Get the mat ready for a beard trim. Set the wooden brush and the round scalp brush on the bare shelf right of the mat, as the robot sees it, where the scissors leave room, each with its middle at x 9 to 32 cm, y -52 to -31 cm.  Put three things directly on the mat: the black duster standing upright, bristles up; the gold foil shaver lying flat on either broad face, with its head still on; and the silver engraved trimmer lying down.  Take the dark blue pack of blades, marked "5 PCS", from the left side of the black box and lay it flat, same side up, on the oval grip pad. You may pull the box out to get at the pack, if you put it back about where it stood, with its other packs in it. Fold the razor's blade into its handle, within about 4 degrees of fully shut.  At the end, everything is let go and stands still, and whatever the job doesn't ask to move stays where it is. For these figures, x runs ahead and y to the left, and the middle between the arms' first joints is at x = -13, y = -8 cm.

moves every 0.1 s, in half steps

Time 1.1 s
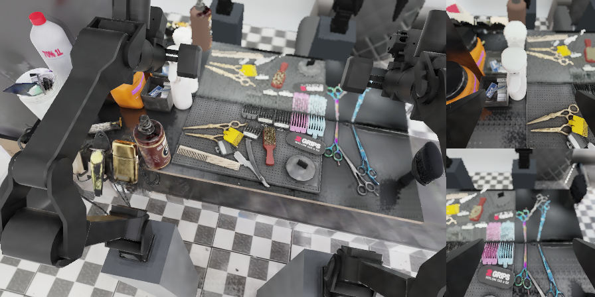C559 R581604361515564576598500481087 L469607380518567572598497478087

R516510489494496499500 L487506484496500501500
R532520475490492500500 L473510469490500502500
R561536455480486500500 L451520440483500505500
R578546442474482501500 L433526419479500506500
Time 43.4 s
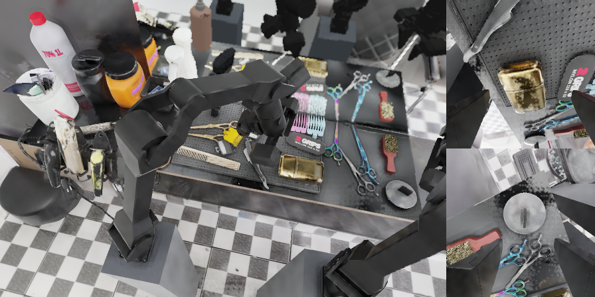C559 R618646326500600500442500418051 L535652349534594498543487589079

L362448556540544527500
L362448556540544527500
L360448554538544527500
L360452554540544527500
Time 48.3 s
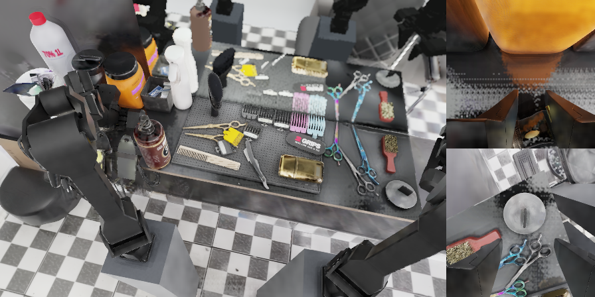C559 R618646326500600500442500418051 L425672386510582557599499485023

L535502501498496500500
L547500499494494499500
L550500496489494498500
L552502494493498493500
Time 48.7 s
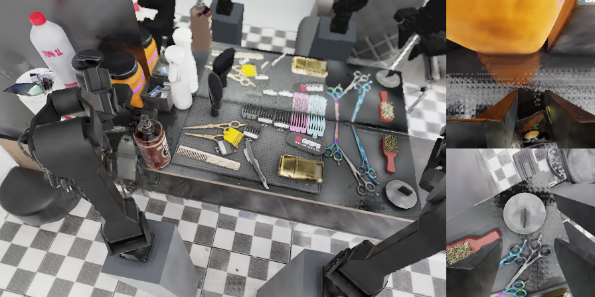C559 R618646326500600500442500418051 L434672386508584553599498488024

L550502496498500488500
L544502495496504491500
L540502494491506496500
L533500491483506505500
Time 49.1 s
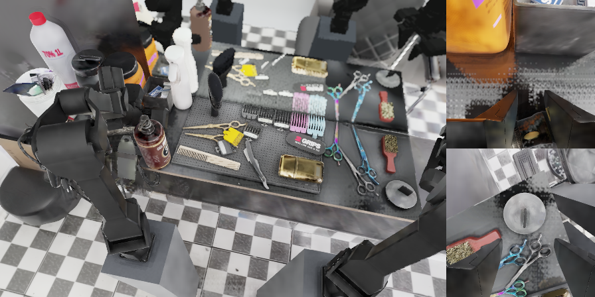C559 R618646326500600500442500418051 L442672385513586549599493485024

L529502492476508511500
L525500493474508513500
L525502493474506511500
L527500493481506508500
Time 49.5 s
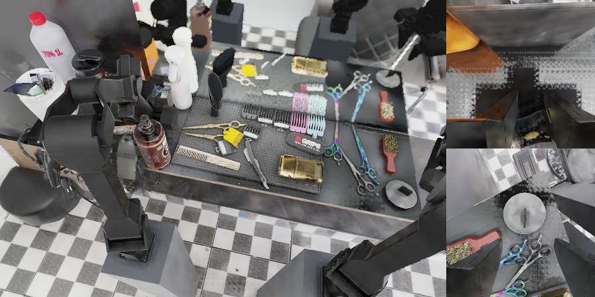C559 R618646326500600500442500418051 L448673383508594532598498480024

L527498495489506504500
L516500497
L506500499
L498500500
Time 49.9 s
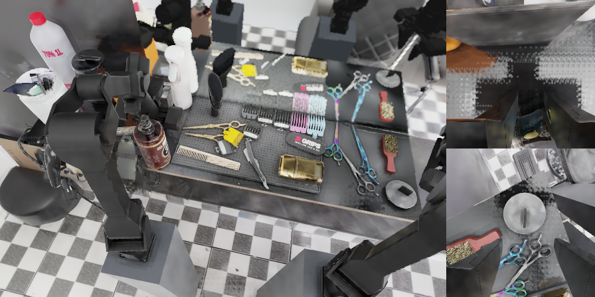C559 R618646326500600500442500418051 L451673382508596528597498478024

hold
hold
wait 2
L500500500500500500518
L500500500500500500518
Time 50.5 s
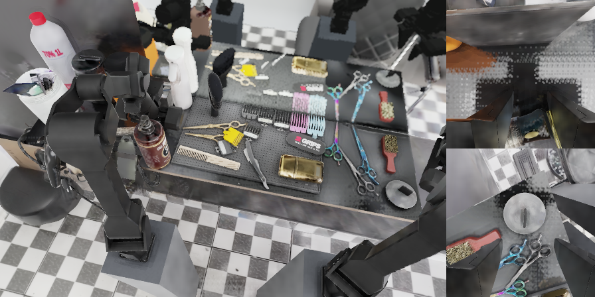C559 R618646326500600500442500418051 L451673382508596528597498478032

L500500500500500500509
hold
hold
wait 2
L496482499
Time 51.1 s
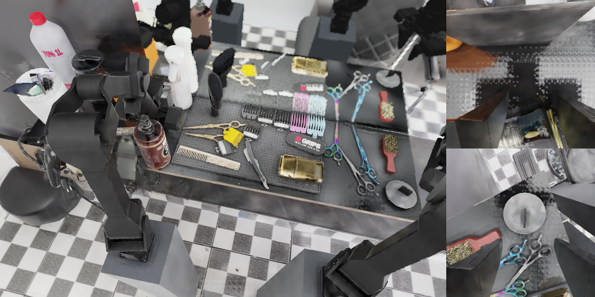C559 R618646326500600500442500418051 L451672382508596528598498478042

L489464498
L485446499500502500500
L485440499496502501500
L485426499492504502500
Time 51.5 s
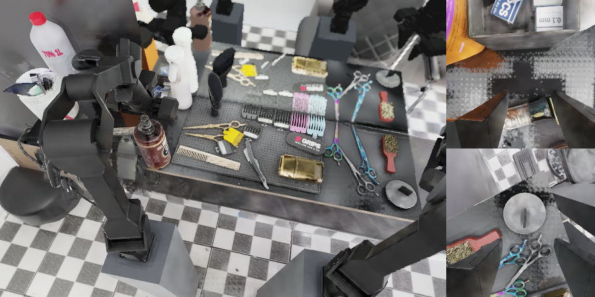C559 R618646326500600500442500418051 L448662382508596527597498477042

L485416497491506504500
L489434496493508504500
L495458497495508503500
L497468496491524506500
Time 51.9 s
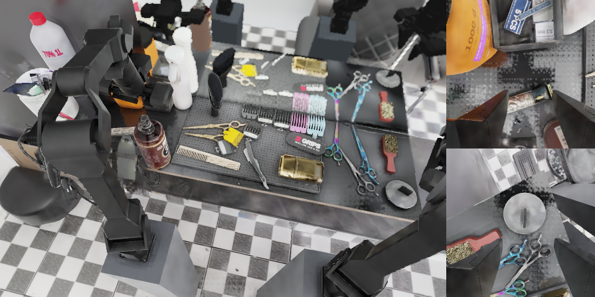C559 R618646326500600500442500418051 L446650382507597521596499471042

L495466497489540508500
L497458495486560511500
L496454493482570514500
L498460492483576516500
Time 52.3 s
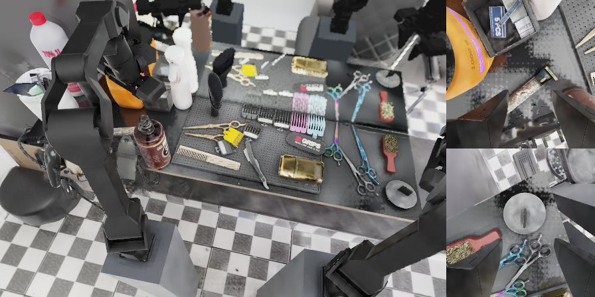C559 R618646326500600500442500418051 L445641382507599508575500434042

L498474488483574516500
L494492491488574513506
L494500489494578509506
L492512489498580509511
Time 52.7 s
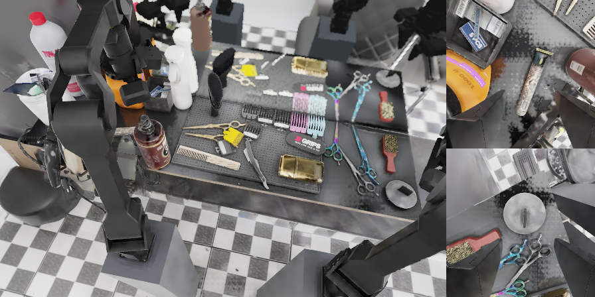C559 R618646326500600500442500418051 L445640380503600500531499405049

L494522489498582509507
L492526489498578509509
L494524491498572509500
L494516491499552506505
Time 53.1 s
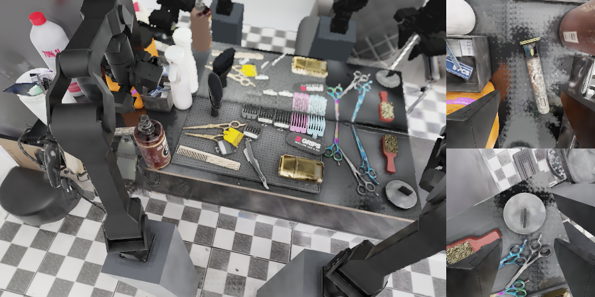C559 R618646326500600500442500418051 L444644378499600498479498402059

L497512495498536502500
L498506498500516502500
hold
hold
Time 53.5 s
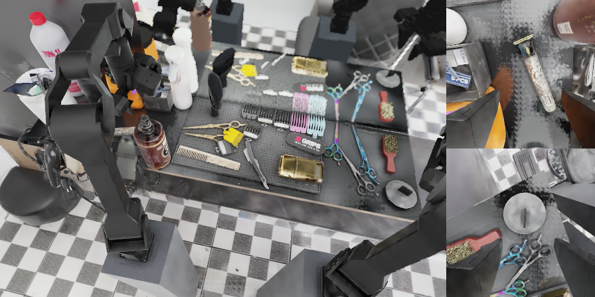C559 R618646326500600500442500418051 L443645377498600499468498405060

hold
hold
L507516493498506500493
L512532487498510498493
L512550487500510498492
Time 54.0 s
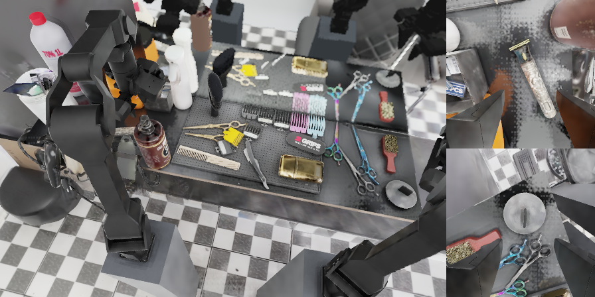C559 R618646326500600500442500418051 L445650375498600498465497406051

L509560492500508500500
L504574497
L500584502
L498574502
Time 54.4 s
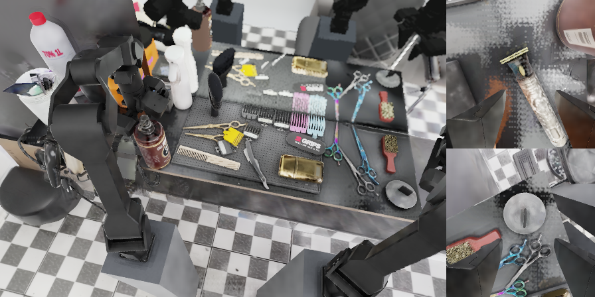C559 R618646326500600500442500418051 L445662374498600498462497407048

L500558502
L500542502
L500538502
L498522502500500500460
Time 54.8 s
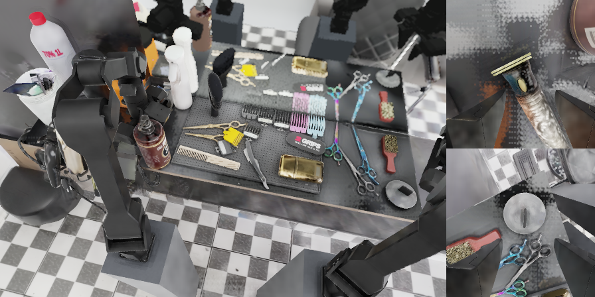C559 R618646326500600500442500418051 L445673375498600498462498407041

L500508500500500500460
L500500500500500500466
L500500500500500500479
L500498500502500500479
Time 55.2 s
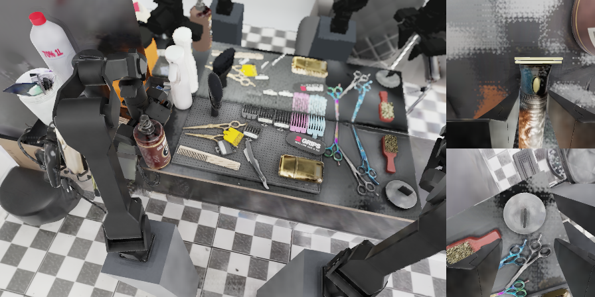C559 R618646326500600500442500418051 L445673374498600498462497407021

L500498500502500500479
hold
hold
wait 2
L500480500
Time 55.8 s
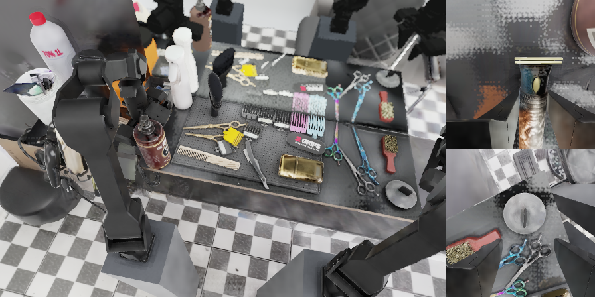C559 R618646326500600500442500418051 L445673375498600499462498407021

L502460498
L500428498
L499406496
L502394500500498500490
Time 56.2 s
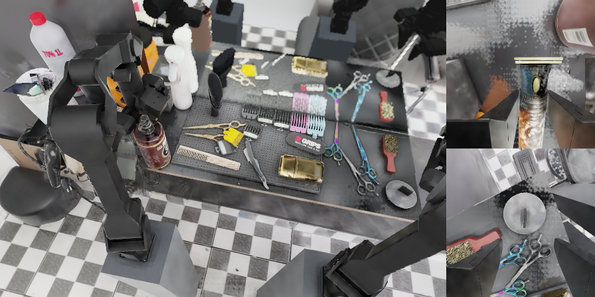C559 R618646326500600500442500418051 L445660375498600499462498407021

L504394501500494500490
L510408508500486500490
L514422511500478500490
L538446505500478498490
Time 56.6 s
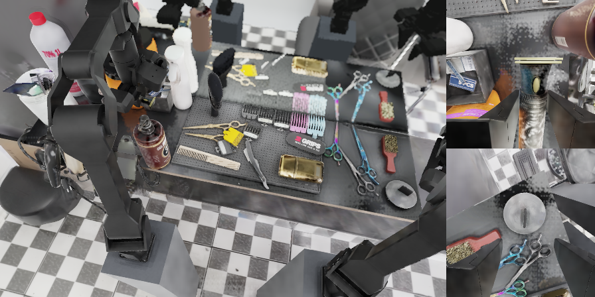C559 R618646326500600500442500418051 L448640376498600498472498404021

L559464499501480496490
L596486489501480494490
L619496483501478494490
L626504479499478494490
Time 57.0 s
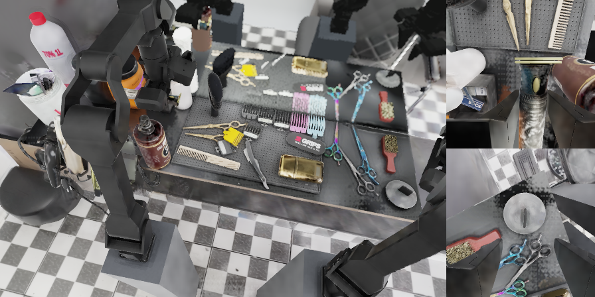C559 R618646326500600500442500418051 L468637374501600498486498401021

L618506481499480494490
L589508488499480496490
L566510493500482498490
L558512495500464498490
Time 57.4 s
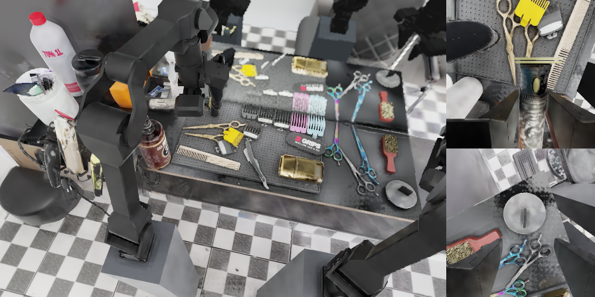C559 R618646326500600500442500418051 L485639371502600498501498400021

L568514493499450496490
L582520492497432496490
L590524492497422496490
L597530493497418496490
